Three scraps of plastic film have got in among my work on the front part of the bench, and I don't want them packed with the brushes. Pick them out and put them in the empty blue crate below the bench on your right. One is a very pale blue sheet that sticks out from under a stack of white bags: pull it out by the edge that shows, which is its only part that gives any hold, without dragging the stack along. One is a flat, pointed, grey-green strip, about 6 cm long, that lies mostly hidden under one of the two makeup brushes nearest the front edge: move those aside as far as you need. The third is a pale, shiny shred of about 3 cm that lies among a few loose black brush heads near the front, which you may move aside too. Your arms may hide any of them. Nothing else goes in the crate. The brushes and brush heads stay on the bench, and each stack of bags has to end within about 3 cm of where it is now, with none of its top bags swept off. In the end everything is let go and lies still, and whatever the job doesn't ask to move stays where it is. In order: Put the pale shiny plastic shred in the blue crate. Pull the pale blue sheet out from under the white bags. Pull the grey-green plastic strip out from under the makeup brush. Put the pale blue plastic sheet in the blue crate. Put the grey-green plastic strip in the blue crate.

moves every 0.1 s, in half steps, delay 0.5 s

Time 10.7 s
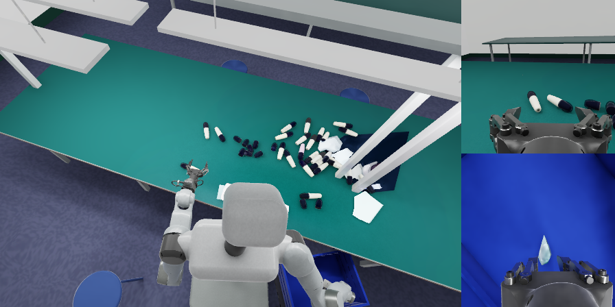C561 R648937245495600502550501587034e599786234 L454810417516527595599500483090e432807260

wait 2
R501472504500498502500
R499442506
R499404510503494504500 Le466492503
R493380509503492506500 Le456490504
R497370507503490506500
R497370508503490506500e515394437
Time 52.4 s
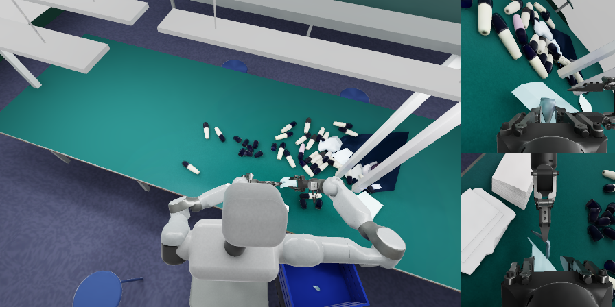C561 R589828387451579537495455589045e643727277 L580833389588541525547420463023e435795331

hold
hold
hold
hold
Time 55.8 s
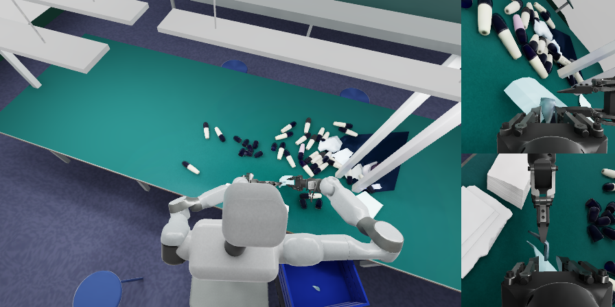C561 R587832390451578538496454589031e643725283 L580833389588541525547420463023e435795331

R496498499500500502493
R498498498500500502493
R498500498500498500493
hold
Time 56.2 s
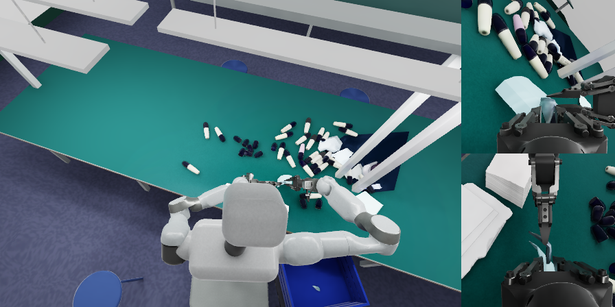C561 R585836391451579537495455589013e643724288 L580833389588541525547420463023e435795331

hold
hold
hold
hold
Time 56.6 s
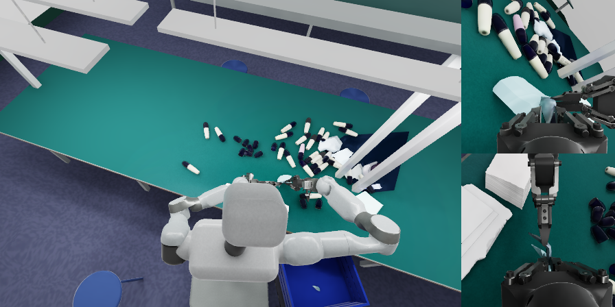C561 R584836391451579537495455589008e643724288 L580833389588541525547420463023e435795331

hold
hold
hold
hold
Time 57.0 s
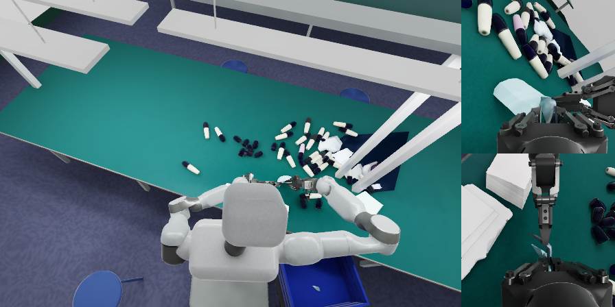C561 R584836391451579537495455589008e643724288 L580833389588541525547420463023e435795331

hold
hold
hold
hold
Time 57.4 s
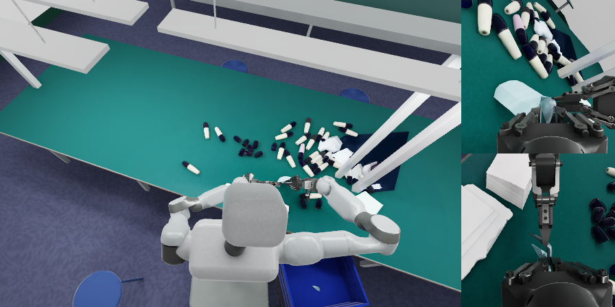C561 R584836391451579537495455589008e643724288 L580833389588541525547420463023e435795331

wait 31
R504502501
R508504501
R506502501
hold
hold
hold
hold
hold
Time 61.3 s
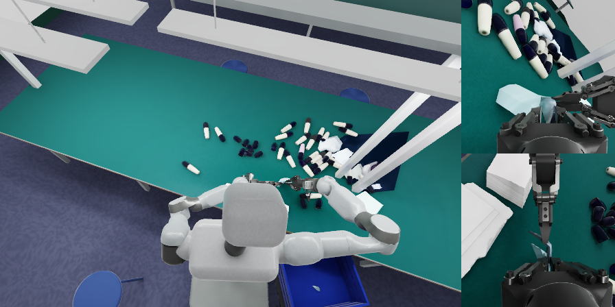C561 R585836391451579537495455589008e643724288 L580833389588541525547420463023e435795331

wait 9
R516496498
R532490497
R558482498
R572474498
R580464492494514499494
R579456488486522500494
R571440486480528501494
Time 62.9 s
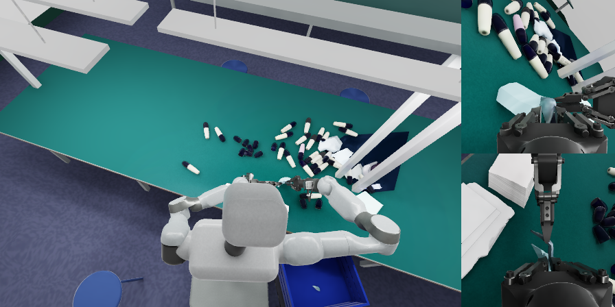C561 R588836390451579536494456590007e643725286 L580833389588541525547420463023e435795331

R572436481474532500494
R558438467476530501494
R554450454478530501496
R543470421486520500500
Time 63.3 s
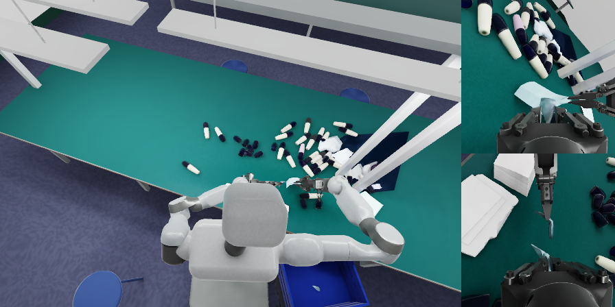C561 R601830386453582533500462593007e643726278 L580833389588541525547420463023e435795331

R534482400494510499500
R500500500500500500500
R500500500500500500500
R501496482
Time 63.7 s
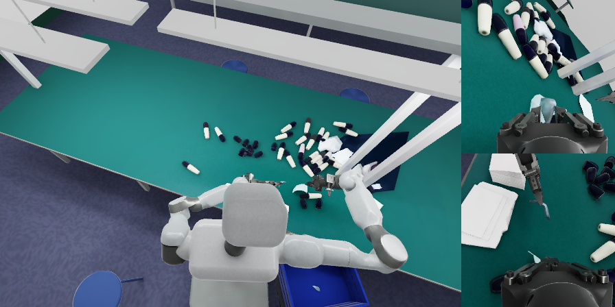C561 R614821380460588526519480596000e643729270 L580833389588541525547420463023e435795331

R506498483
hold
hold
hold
